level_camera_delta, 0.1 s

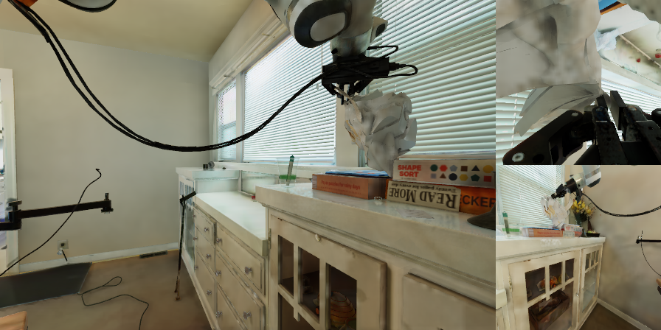R 285 -169 707, 26 54 80, -95 1 31, 12. Camera 114, 0 3 100, 100 1 0

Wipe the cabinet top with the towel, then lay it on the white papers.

R518462419496513502488
